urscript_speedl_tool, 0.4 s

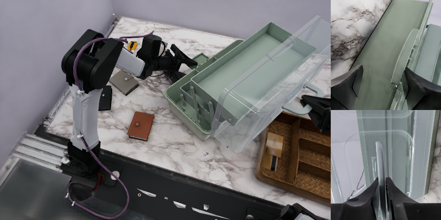R 378 473 318, -17 29 94, 19 95 -26, 8. L 91 643 582, 85 39 36, 32 -91 25, 60. Camera 714, -1 85 52, 100 1 0

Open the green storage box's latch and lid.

speedl(in_tool([0.022, 0.090, -0.037, 0.09, 0.01, 0.07]), a=5) # right
rq_move(255) # right
speedl(in_tool([0.002, 0.001, 0.000, -0.01, 0.01, 0.00]), a=5) # left
rq_move(69) # left
